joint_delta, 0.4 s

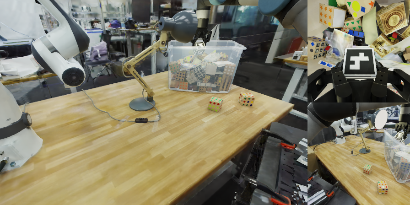R joints -223 -36 32 -85 -90 2, 699 -467 273, -1 1 -100, -71 -71 0, 52. Camera 368 486 431, 51 -71 -49, -82 -57 -2

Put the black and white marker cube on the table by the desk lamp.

R500500473522500500460
